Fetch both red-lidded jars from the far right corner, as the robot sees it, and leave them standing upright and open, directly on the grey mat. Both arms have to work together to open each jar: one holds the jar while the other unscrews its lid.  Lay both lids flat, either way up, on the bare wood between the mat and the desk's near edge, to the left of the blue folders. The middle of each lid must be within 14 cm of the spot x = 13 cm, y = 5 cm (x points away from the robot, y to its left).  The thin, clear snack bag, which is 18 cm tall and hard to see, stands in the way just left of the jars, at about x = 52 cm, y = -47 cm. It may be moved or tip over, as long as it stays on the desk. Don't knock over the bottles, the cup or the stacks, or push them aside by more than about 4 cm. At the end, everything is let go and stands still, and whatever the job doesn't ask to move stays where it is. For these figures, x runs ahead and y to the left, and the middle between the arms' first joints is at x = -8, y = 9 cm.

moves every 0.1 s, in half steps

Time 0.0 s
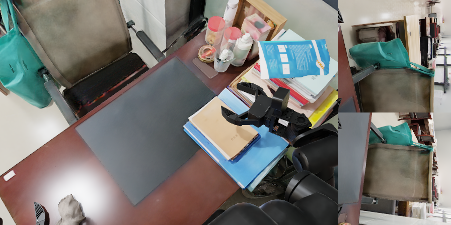C566 R543689351423526558560501580094e614712251 L396690269464527589593500538095e474719182

R499490511501494494480
R500480520501490487479
R501452547503478475483
R498434563503468464492e584410715
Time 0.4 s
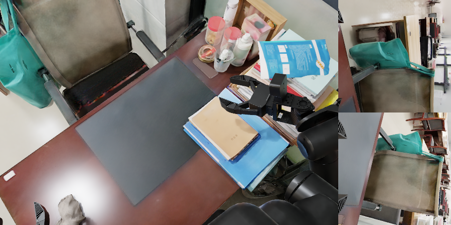C566 R542684356420537547548495587075e621705272 L396690269464527589593500538095e474719182

R504414583508466459500e591354709
R506418588507464457500
R504426592503468460500
R503434594500474461500
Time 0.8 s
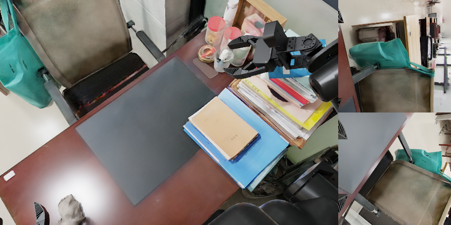C566 R542667373424559528521480596074e635671305 L396690269464527589593500538095e474719182

R508450603496488470500
R511460611493498477500
R516492613489522495500
R526514615490546508500
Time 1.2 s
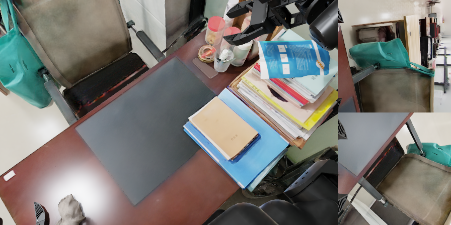C566 R542660394431566529525483595074e634637314 L396690269464527589593500538095e474719182

R527546596485552513500
R528552583485554513500
R538564575480554506500
R546568572478554496500
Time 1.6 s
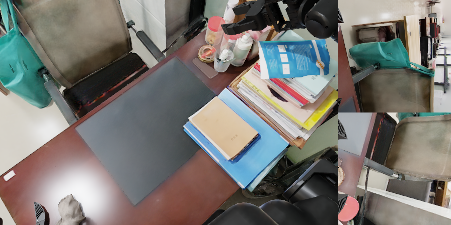C566 R547669409439565544556497582074e631631316 L396690269464527589593500538095e474719182

R555572563476548485500
R558576551473540477500
R546554534479528479500
R534536522485516484500
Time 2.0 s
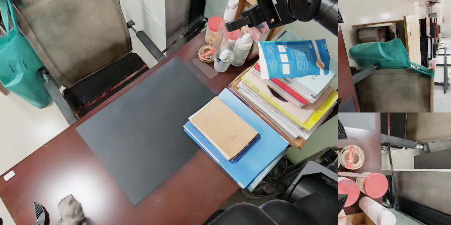C566 R557682420461579547578501563074e618619321 L396690269464527589593500538095e474719182

R519518511493508492500
R505506502
hold
hold
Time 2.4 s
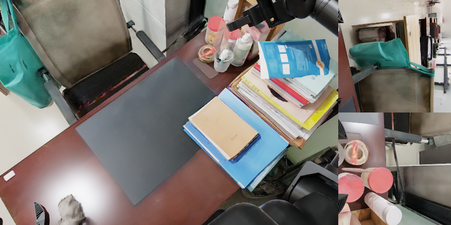C566 R559685421466582546580500560074e615618323 L396690269464527589593500538095e474719182

hold
R497512507500500500466
R492522514500500500466
R486542526500500500473
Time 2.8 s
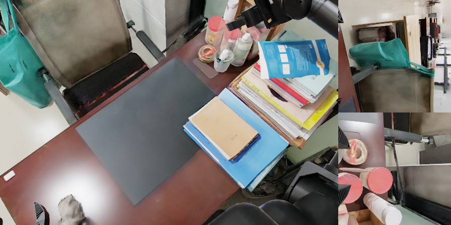C566 R558688423465582546580500560047e612619324 L396690269464527589593500538095e474719182

R480556535500500500489
R482568536499500497486
R481566537501500498488
R485550528500500500491
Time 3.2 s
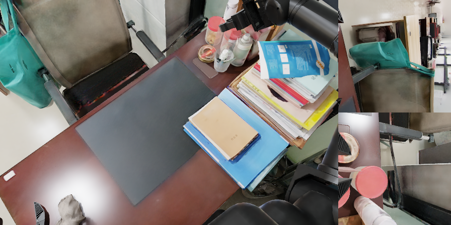C566 R553700430465582546580500560032e603623329 L396690269464527589593500538095e474719182

R490538517
R493516510500500500470
R497506503500500500471
R499498502500500500480
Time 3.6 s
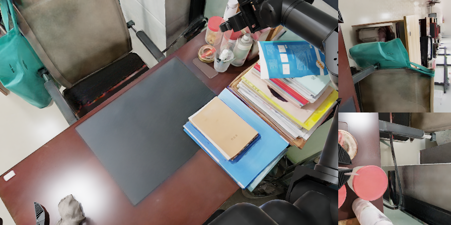C566 R552703432465582546580500560005e600625331 L396690269464527589593500538095e474719182

hold
hold
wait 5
R500486500
R497472501
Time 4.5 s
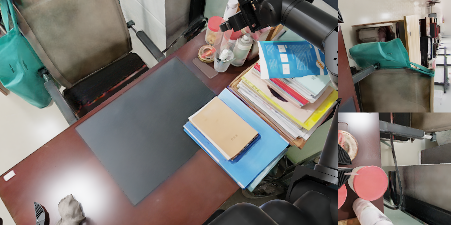C566 R553703432466582545580500560004e600625331 L396690269464527589593500538095e474719182

R489436504
R482410501
R451412486
R426432470
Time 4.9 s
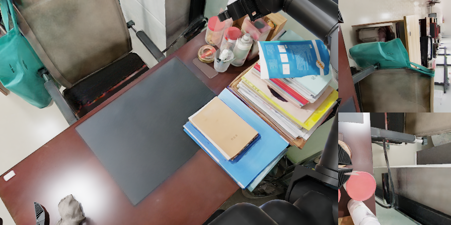C566 R546687430466582546580500560004e597618330 L396690269464527589593500538095e474719182

R407468453
R402490449
R403514442
R403520442
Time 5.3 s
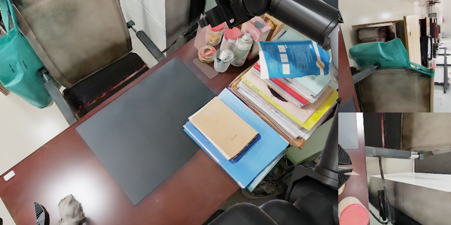C566 R527686420466582546580500560004e594616329 L396690269464527589593500538095e474719182

R407532440
R409538439
R422544444
R432546451
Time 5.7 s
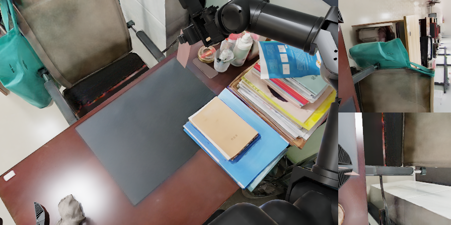C566 R510693409466582546580500560004e591618330 L396690269464527589593500538095e474719182

R456544467
R474544479
R490538493
R495534496
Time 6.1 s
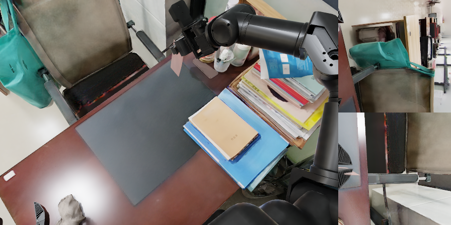C566 R505702405465582545580500560004e588620332 L396690269464527589593500538095e474719182

R499518497
R501506498
hold
hold
R500500500500500500530
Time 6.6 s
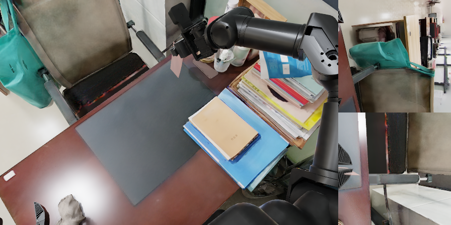C566 R505703405465582545580500560006e588621332 L396690269464527589593500538095e474719182

R500500500500500500530
R500500500500500500524
R500500500500500500509
hold
